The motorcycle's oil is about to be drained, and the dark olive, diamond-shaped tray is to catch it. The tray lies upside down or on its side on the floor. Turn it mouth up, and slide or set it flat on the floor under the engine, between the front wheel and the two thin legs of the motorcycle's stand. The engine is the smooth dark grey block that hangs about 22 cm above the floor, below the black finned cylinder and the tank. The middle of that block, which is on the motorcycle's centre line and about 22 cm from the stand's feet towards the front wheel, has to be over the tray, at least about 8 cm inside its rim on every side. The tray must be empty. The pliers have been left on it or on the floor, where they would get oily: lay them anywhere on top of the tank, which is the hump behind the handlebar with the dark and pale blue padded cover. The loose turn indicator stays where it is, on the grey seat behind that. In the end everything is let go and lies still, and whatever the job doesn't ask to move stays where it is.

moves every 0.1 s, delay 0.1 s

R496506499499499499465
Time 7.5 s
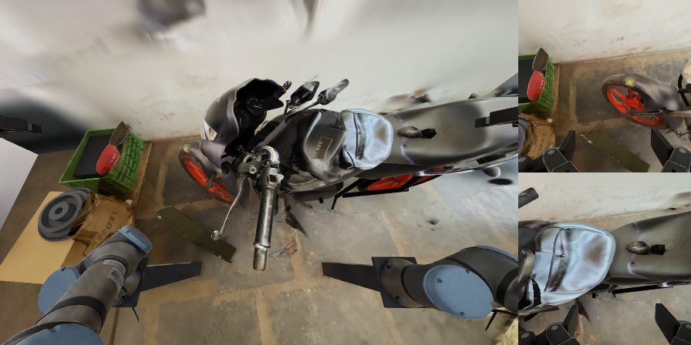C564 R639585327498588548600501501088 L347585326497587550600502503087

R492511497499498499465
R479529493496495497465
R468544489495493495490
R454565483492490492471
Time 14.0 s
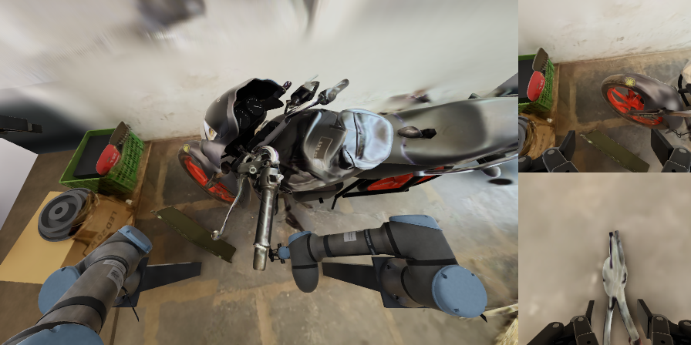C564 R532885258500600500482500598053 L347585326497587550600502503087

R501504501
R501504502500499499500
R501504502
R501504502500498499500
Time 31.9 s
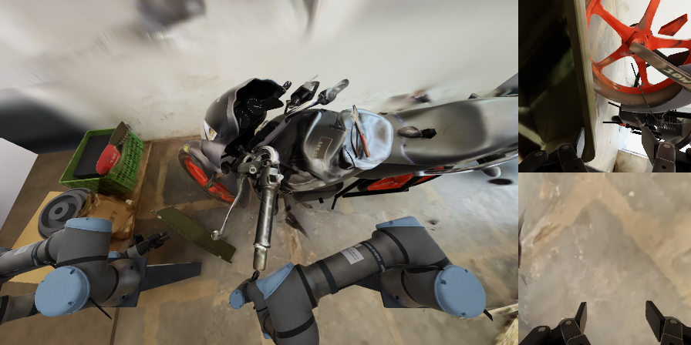C564 R486826220525595517457526414070 L343800285576532556517406530069

R490533501492487496500 L506527493500497498500
R495520501495492498500 L504516496
R499511501498496499500 L502508498
R501506501 L502504499
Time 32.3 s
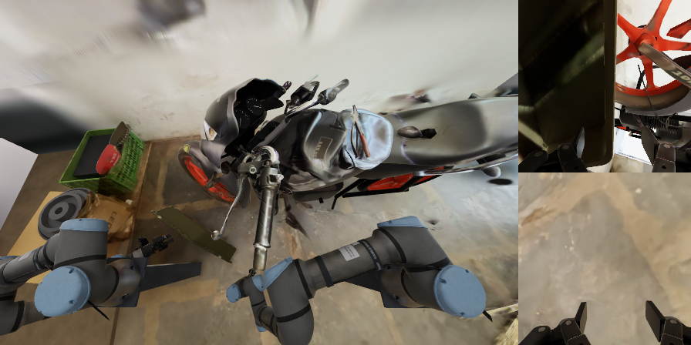C564 R482835221526596512470520407070 L345808283575530558514406531069

R502504500 L501502500
R502503500
R502502500
R501502500
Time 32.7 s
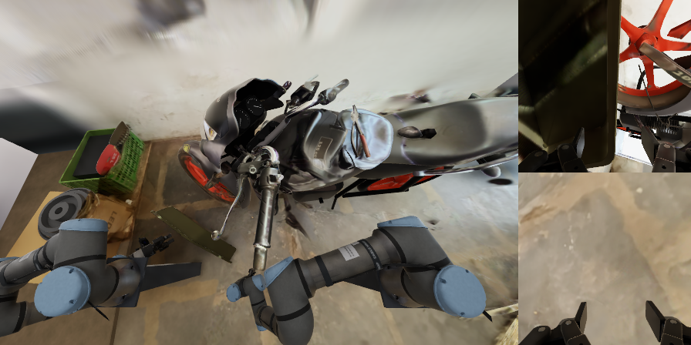C564 R482836221526596512471520406070 L345809283575530559513406531069

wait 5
L503500502
L505501505
L514503512498500500500
L521505518498499501500
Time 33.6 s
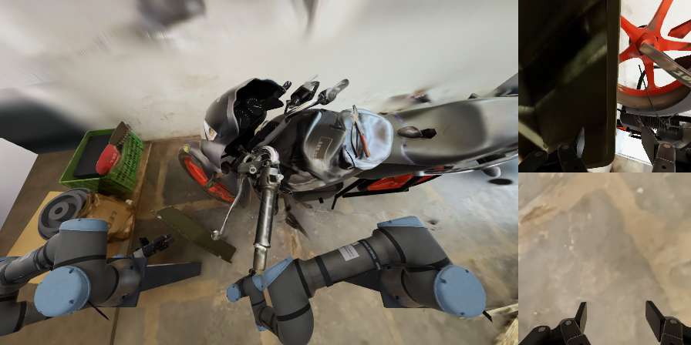C564 R482836221526596513471520406070 L346809283575530559514406531069

L530508524
L534510527498499501500
L535511527
L535511527
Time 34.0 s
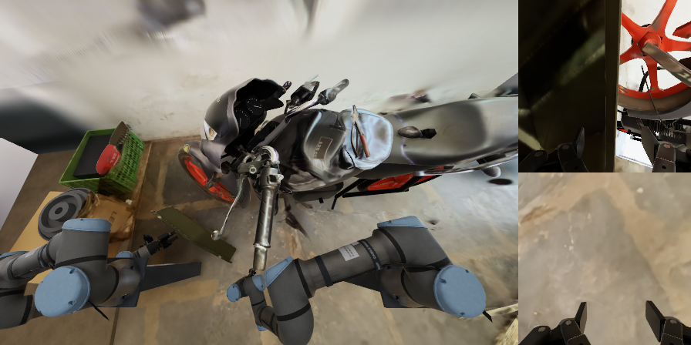C564 R482836221526596513471520406070 L351811288575532559514407533069

L532511524
L529511521
L523509517
L517507512
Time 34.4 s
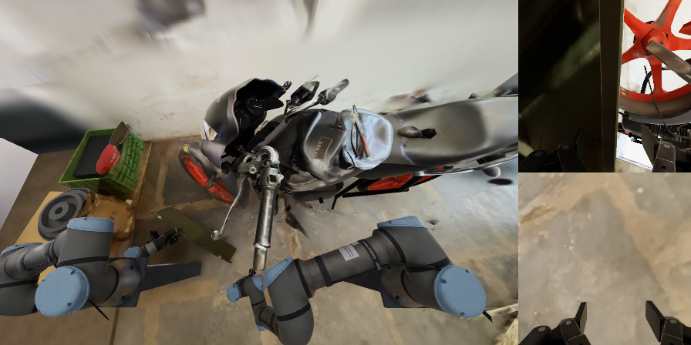C564 R482836221526596513471520406070 L359813294574532559514407533069

L511505508
L507503505
L504502502
L502502501
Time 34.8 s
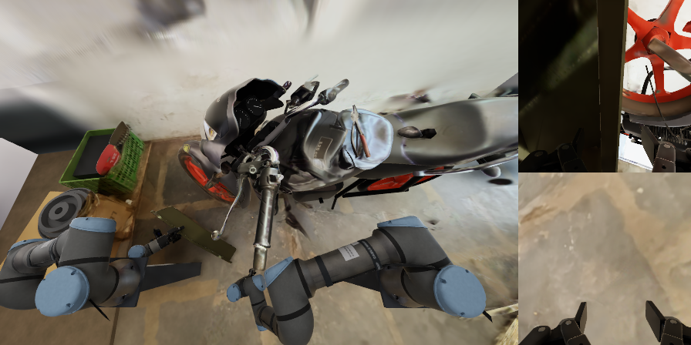C564 R482836221526596513471520406070 L362814297574532559514407533069

hold
hold
hold
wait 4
L500499500499500500460
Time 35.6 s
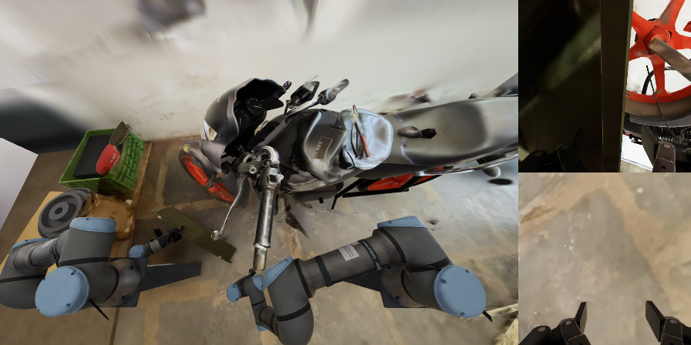C564 R482836221526596513471520406070 L362815297574532559514407533069

L500499500499500500460
L500499500499500500460
hold
L499500500500500500460
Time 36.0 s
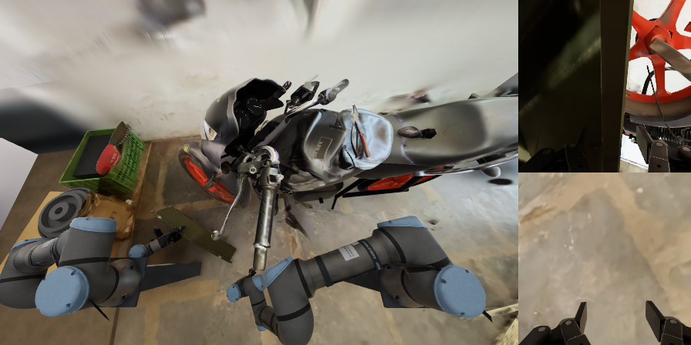C564 R482836221526596513471520406070 L363815297574533558514407534052

L499500500500500500460
L499500500500500500470
L500500500500500500470
L500500500500500500476
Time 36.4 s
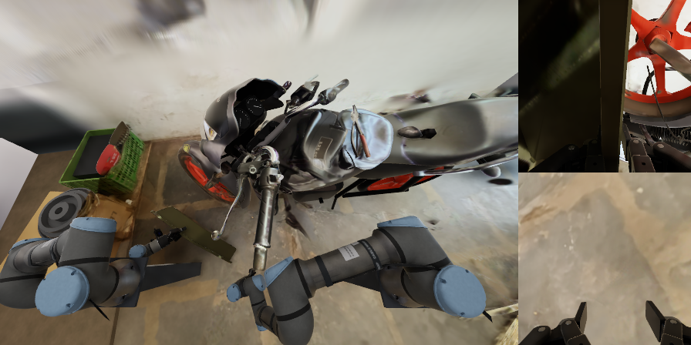C564 R482836221526596513471520406070 L362815297574533558514407534017

L500500500500500500489
L501500500500500500489
L501500500500500500489
hold
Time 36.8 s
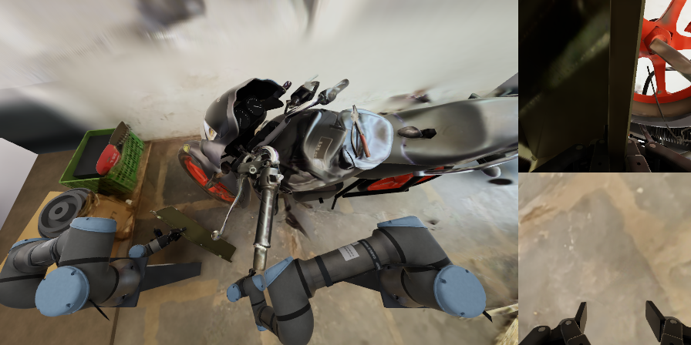C564 R482836221526596513471520406070 L362815297574533558514407534011

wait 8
L500499502499500501490
L500499504498499501490
L502497512494499504490
L503494518491498506490
L505490527486497509490
L507487534483497510490
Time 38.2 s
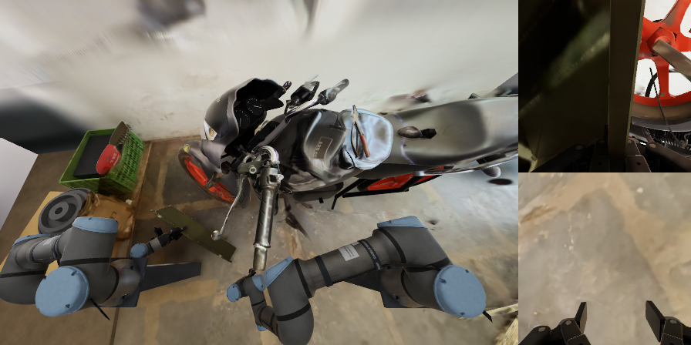C564 R482836221526596513471520406070 L363814299573537557516409538010

L507485538480496512490
L508485541479495512490
L507489542479494512490
L506492541479493512490
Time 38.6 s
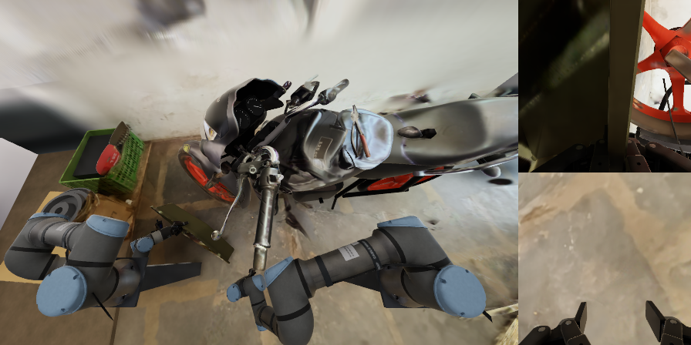C564 R482836221526596513471520406070 L365812307567553552523419553010

L505498541480492511490
L504503540480492511490
L502509541479491511490
L500514542478490510490
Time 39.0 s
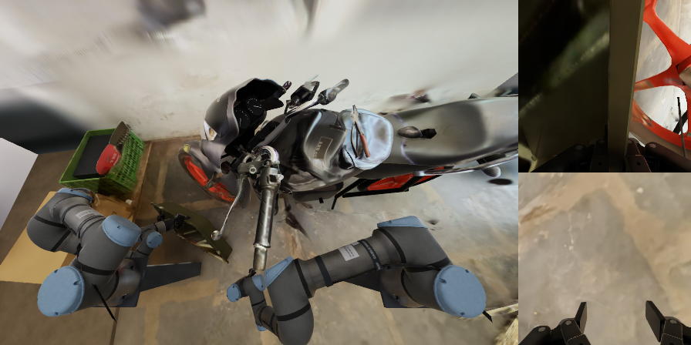C564 R482836221526596513471520406070 L366811316559567544526432569010

L497520545476488511490
L495525547475486511490
L492531549473484510490
L489535550471482510490
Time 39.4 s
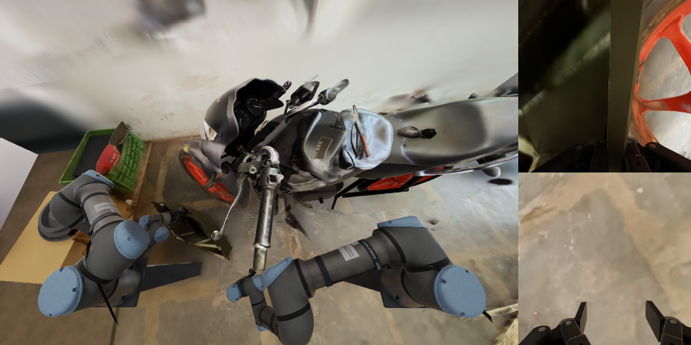C564 R482836221526596513471520406070 L366816326550580534524450583011

L486541550470481509490
L483544549469480508490
L483549545468480507490
L484552541468480506490
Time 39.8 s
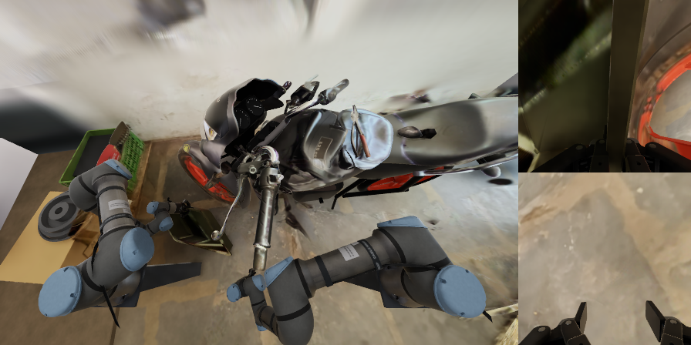C564 R482836221526596513471520406070 L363826336540590519513474596011

L494555529468479504490
L503557519469479503490
L523558500471479501490
L539557486472479500490
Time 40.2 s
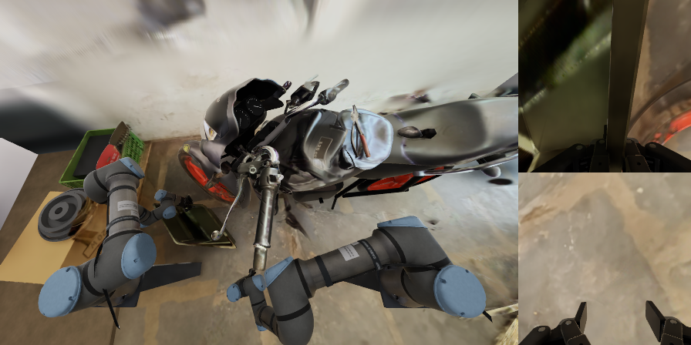C564 R482836221526596513471520406070 L361839344536593500496501600011

L557552472476480499490
L570547462478481498490
L581541455482483498490
L588535451485484497490
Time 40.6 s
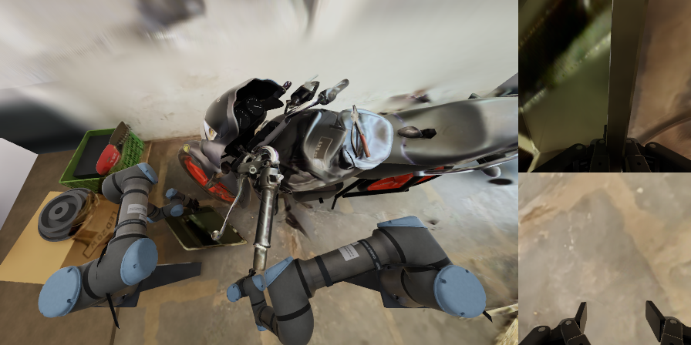C564 R482836221526596513471520406070 L373852338538592487480522595011

L593531449487485497490
L596528448489485497490
L598525449491486497490
L599523449492486498490
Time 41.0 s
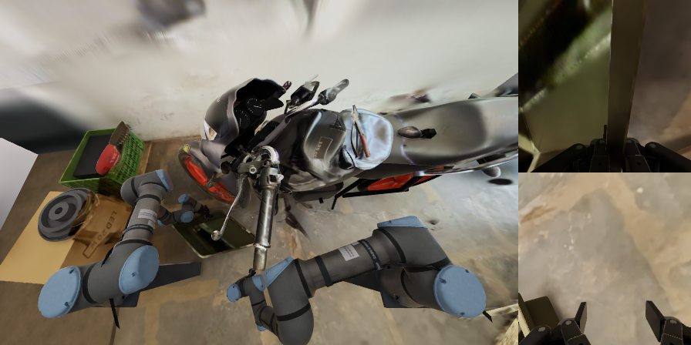C564 R482836221526596513471520406070 L395860327542589481468534589011

L600520451493487498490
L600519452494487498490
L602517454495487498490
L603516455496487498490
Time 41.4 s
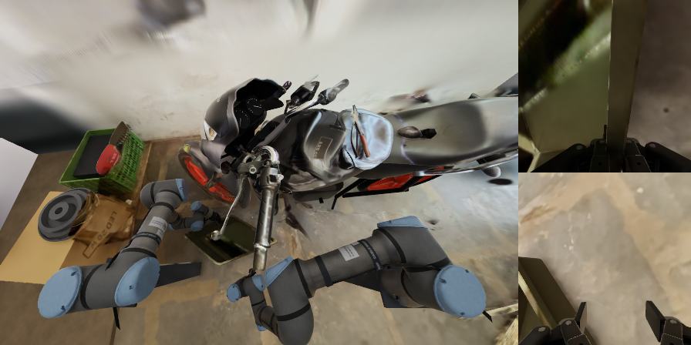C564 R482836221526596513471520406070 L419866315546587481459539582011

L603514457497488498490
L604513458498488498490
L602510460499488498490
L601508462499489499490
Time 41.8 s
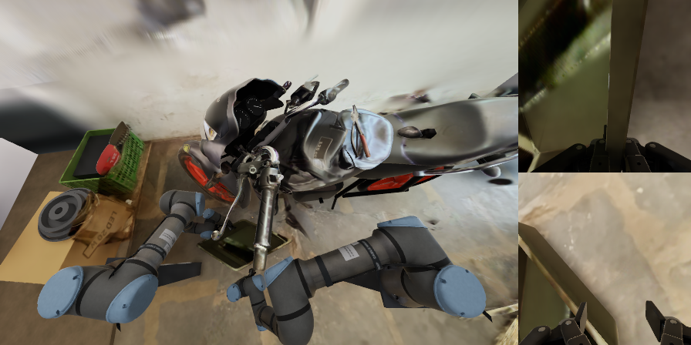C564 R482836221526596513471520406070 L443870305548586484451542576011

L595506466500490499490
L590504470500490499490
L577502475500492499490
L565501480500493499490
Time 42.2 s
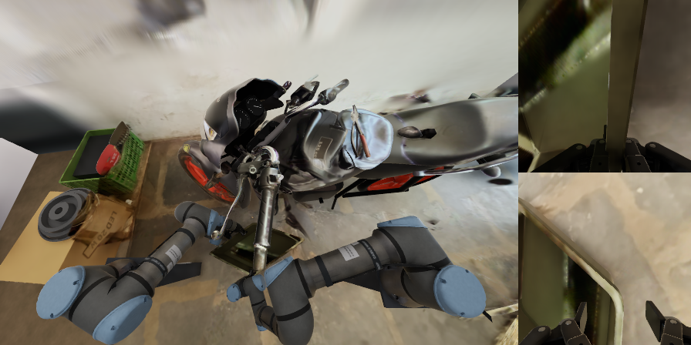C564 R482836221526596513471520406070 L466872297550586487445543571011

L548500486500495499490
L535499490500497499490
L522499495
L514499498
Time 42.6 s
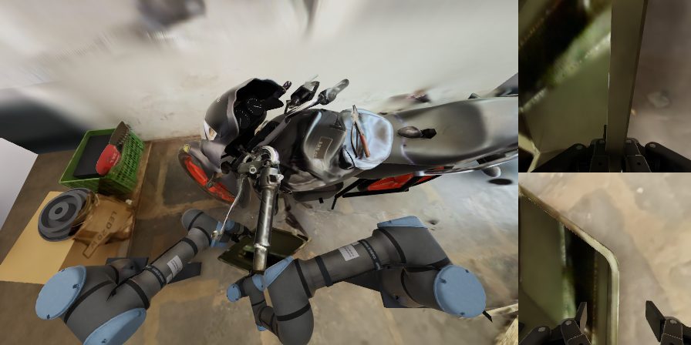C564 R482836221526596513471520406070 L479872293551586490441543569011

L508499499
L505499500
L503499501
L502499501
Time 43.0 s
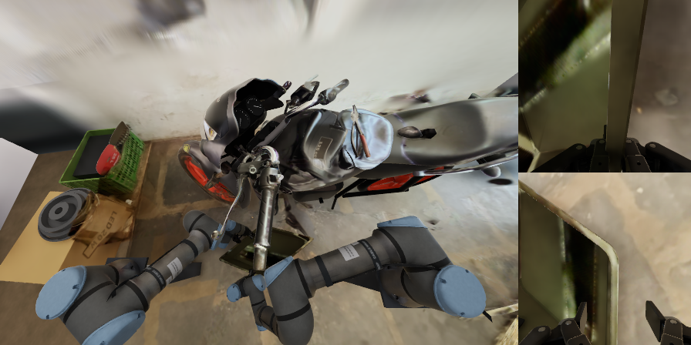C564 R482836221526596513471520406070 L481872293551585490441543568011

L502499501
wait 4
L500500500
L500502500
L500503500
L500504500
L499504499
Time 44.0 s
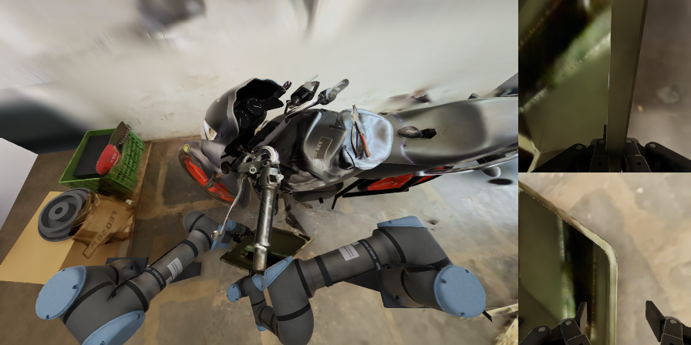C564 R482836221526596513471520406070 L482872293551585490441543569011

L499504499
L499504499
L499505499
L499505499
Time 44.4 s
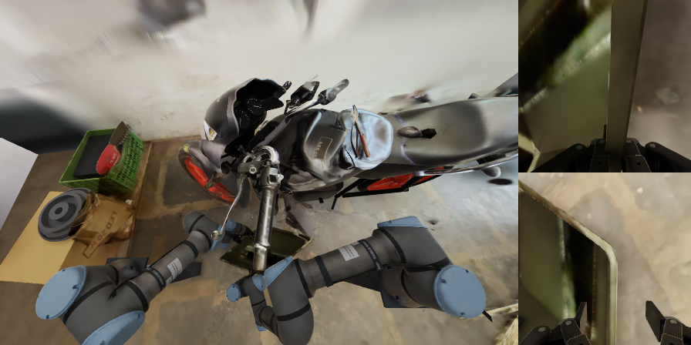C564 R482836221526596513471520406070 L482873293551585490441543569011

L499504499
L499504499
L499504499
L499505499
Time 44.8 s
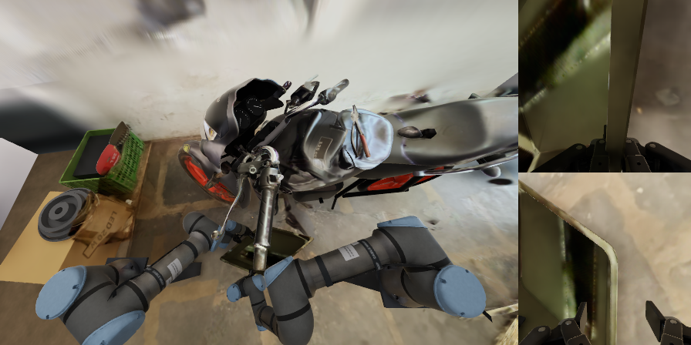C564 R482836221526596513471520406070 L482874293551585490441543569011

L499505499
L499505499
L499505499
L499505499
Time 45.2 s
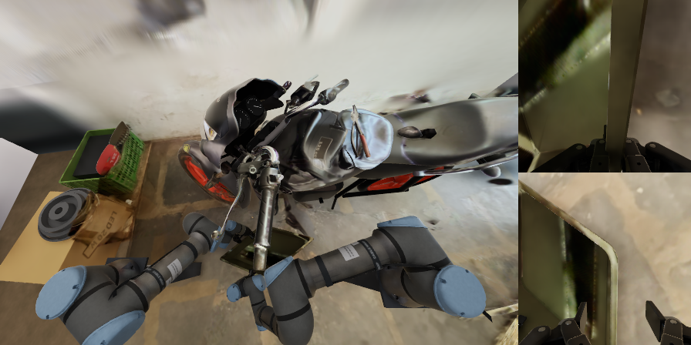C564 R482836221526596513471520406070 L482875293552585490442543569011

L500500500
L500500500500500500490
L499499499
L500498500
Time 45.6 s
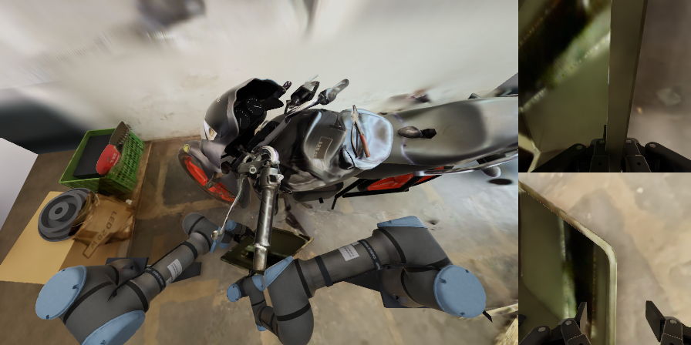C564 R482836221526596513471520406070 L482875293552585490442544569011

L500497501
L501498501
L501498502
L501499502
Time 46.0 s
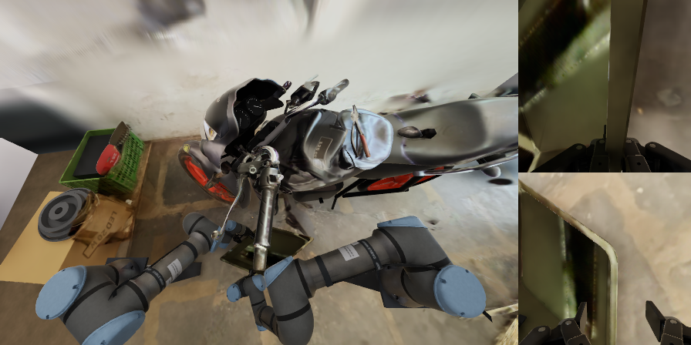C564 R482836221526596513471520406070 L482874293552585490442544569011

L500499501
hold
R501503501 L500499501500500500540
R501506501 L500499501500500500540
R503516502 L499499501500500500540
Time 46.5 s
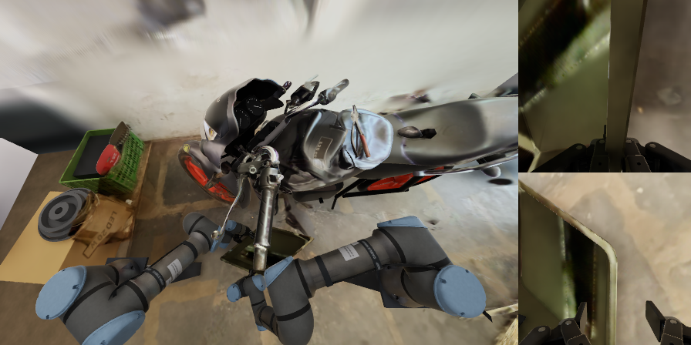C564 R482836221526596513471520406070 L482874293552585490442544569011

R505526504 L499498501500500500540
R507537505500501501500 L495493501500500500538
R508545507 L492489501500500500523
R509549507 L486479502500500500508
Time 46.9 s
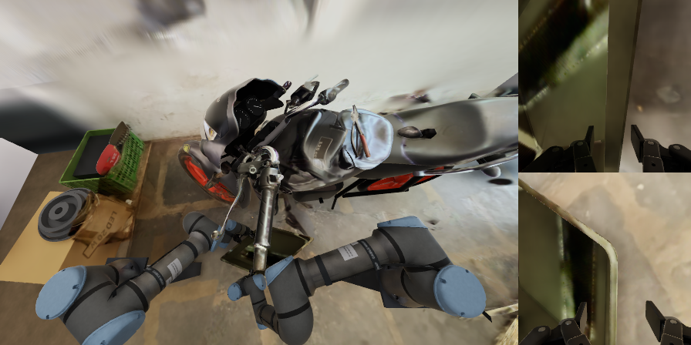C564 R483841221526596512471520406070 L482873293552585490442544569049

R509552508 L482472503
R510551507501501501500 L476462502
R510550507 L473456502
R511548507 L469448498
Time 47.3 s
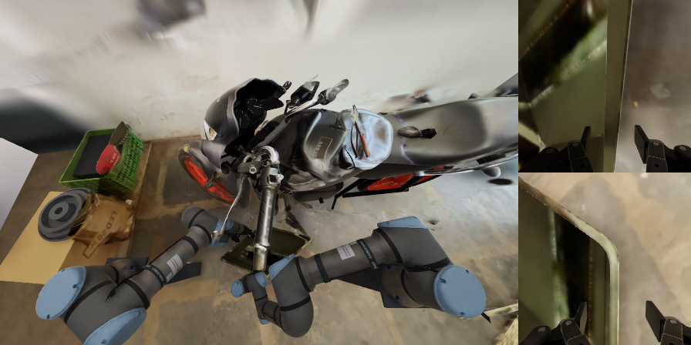C564 R484853223525596512470520407070 L478867294552585490442544569055

R511546507 L466442495
R511543507 L463435489
R511541506 L461430485
R511537506 L462431482
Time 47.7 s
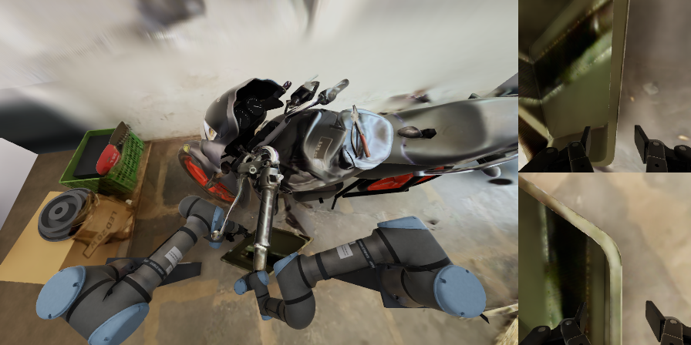C564 R486864224525596513470520407070 L470853293552585490442544569055

R511534505 L463433481
R509527505 L470445484
R508521504 L477457487
R506514503 L485472491
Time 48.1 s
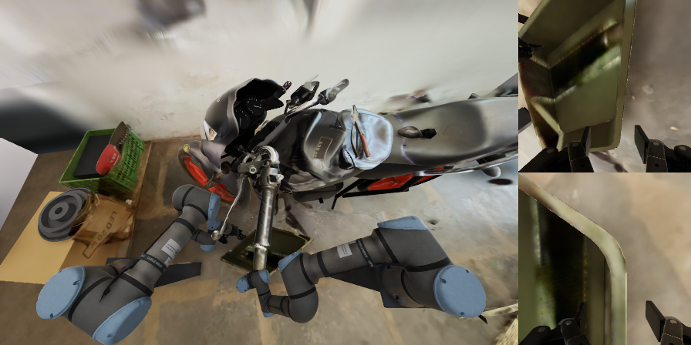C564 R488872225525596513470520407070 L462838289552585490442544569055

R504509502 L491484495
R503505501 L495492497
R502503501 L497496498
R502502501 L499499499
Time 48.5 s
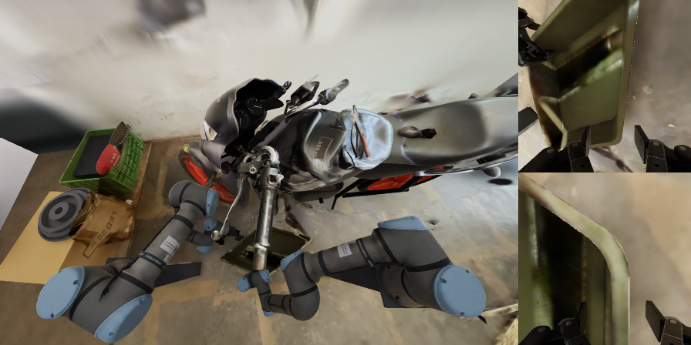C564 R489874226525596513470520407070 L459832288552585490442544569055

R502502501
R502502501
R502501501
hold
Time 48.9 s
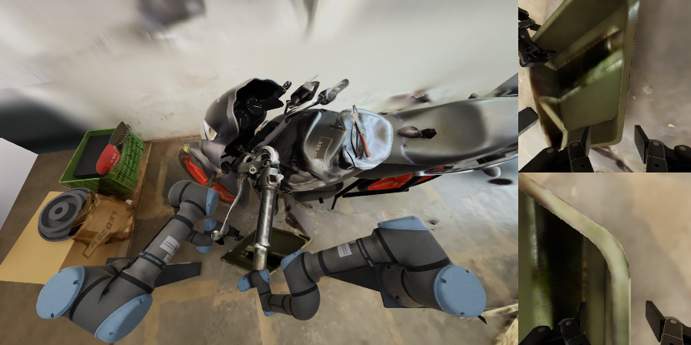C564 R489875226525596513470520407070 L459832288552585490442544569055

hold
hold
R500500500500500500460
R499500500500500500460
R498499499500500500460
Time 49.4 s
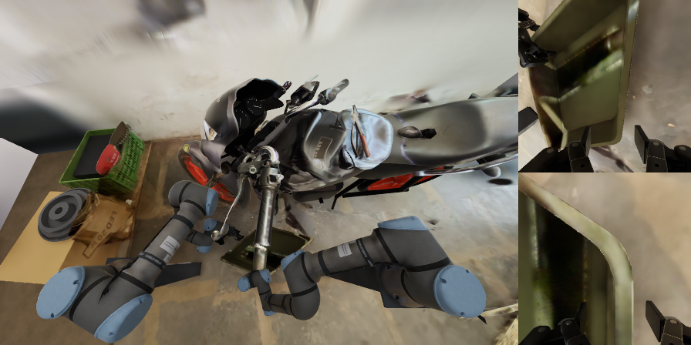C564 R490875226525596513470520407070 L459832288552585490442544569055

R499499499
R499499500500500500460
R499500500500500500460
R499500500500500500465
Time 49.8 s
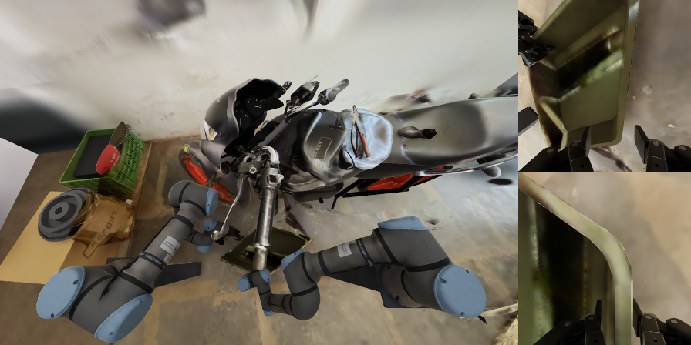C564 R490875226525596513470520407033 L459832288552585490442544569055

R499500500500500500470
R500500500500500500473
R501500500500500500482
R501501500499501500484
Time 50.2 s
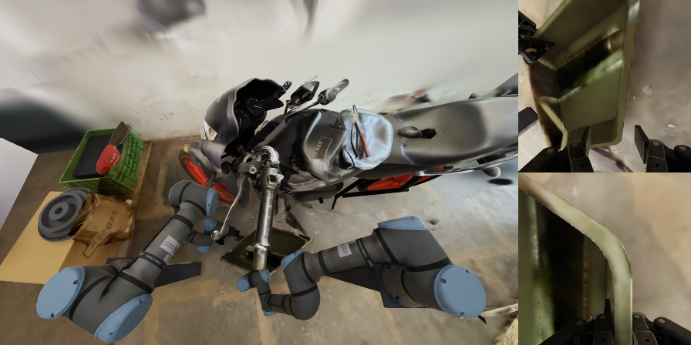C564 R489875226525596513470521407016 L459832288552585490442544569055

R501501500499501500484
R501501500499501500484
hold
hold
hold
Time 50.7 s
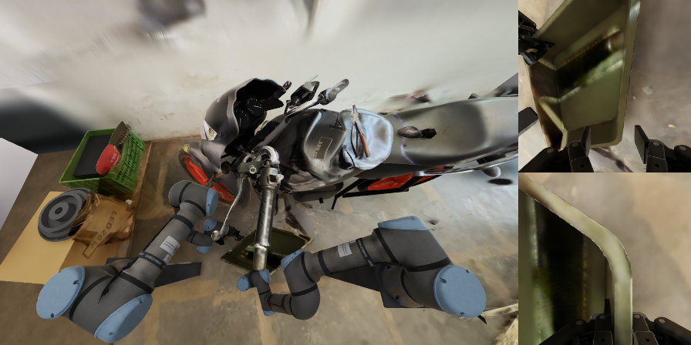C564 R489875226525596512469520407017 L459832287552585490442544569055

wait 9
R504500502501499500490
R506500505502498500490
R514499515504494499490
R500500500500500500490
R500500500
R496499496
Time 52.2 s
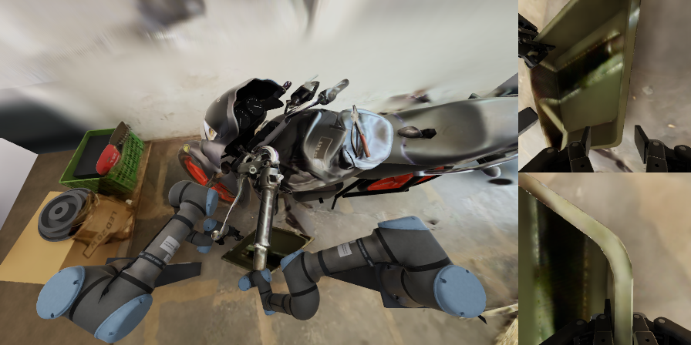C564 R491875227525596514471521407016 L459832287552585490442544569055

R496499496
R498499497
R499500498
hold
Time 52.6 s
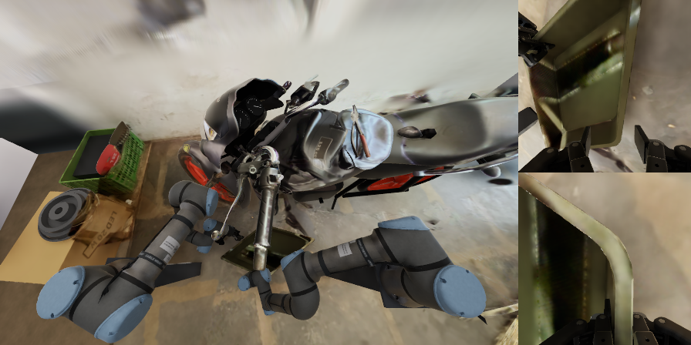C564 R490875227525596513469520407017 L459832287552585490442544569055

hold
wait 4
R501498500
R501497500501499499490
R501493501503499499490
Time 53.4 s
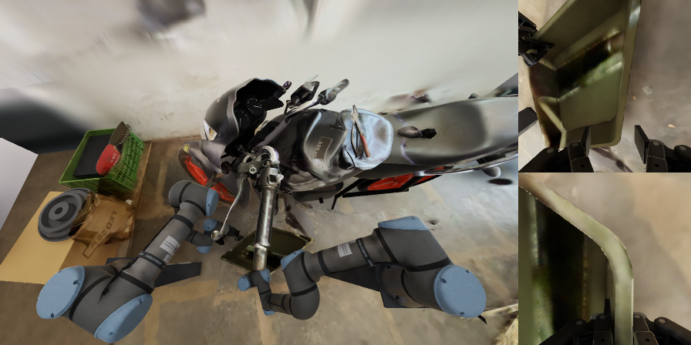C564 R490875226525596512469520407017 L459832287552585490442544569055

R499489500505499498490
R499486501507499498490
R499485502508499498485
R503486507508497498486
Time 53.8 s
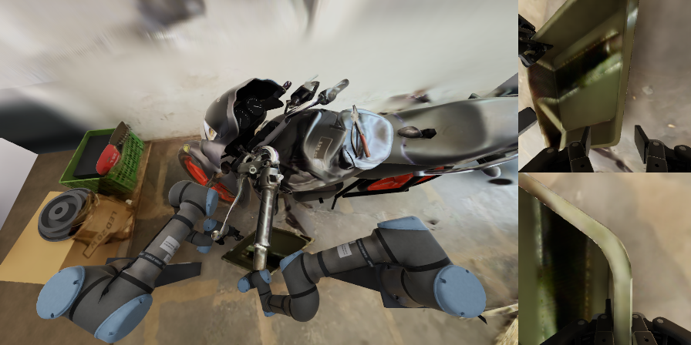C564 R491873227526595516470523408013 L459832288552585490442544569055

R506488512507495499488
R516490523505492499489
R524493532503488500490
R536495544502484500490
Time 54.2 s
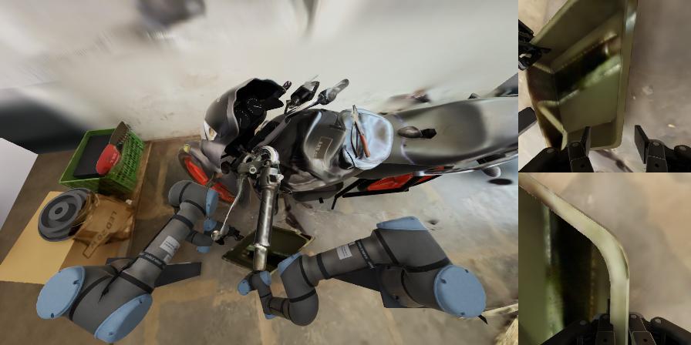C564 R493871229527594522474529408011 L459832288552585490442544569055

R546496555501481500490
R557496563501478500490
R564496569500477501490
R570496571500477501490
